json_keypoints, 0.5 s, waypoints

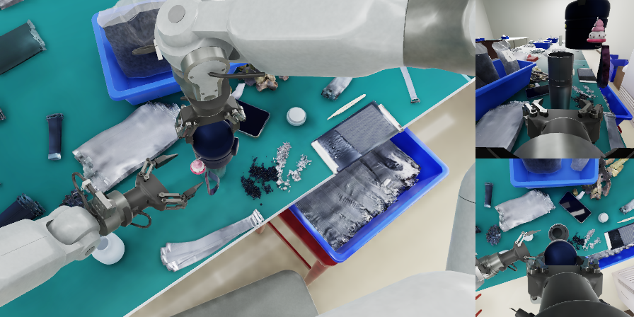R 470 -85 298, 0 0 -100, -8 -100 0, 75. L 500 -29 115, 32 -87 -38, -94 -35 0, 89. Camera 118 4 1064, 36 -14 -92, -37 -93 0
{"right": {"points": [469.9, -84.6, 418.3, 474.0, -37.9, 298.1, 466.5, -132.3, 298.5]}, "left": {"points": [460.8, 75.2, 160.0, 448.5, -48.0, 114.8, 550.7, -10.0, 115.0]}}

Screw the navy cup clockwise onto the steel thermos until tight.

{"right": {"points": [472.7, -84.5, 417.6, 475.1, -58.3, 297.5, 470.9, -111.9, 297.7]}, "left": {"points": [484.6, 16.9, 137.4, 472.2, -106.3, 92.1, 574.8, -68.2, 92.4]}}
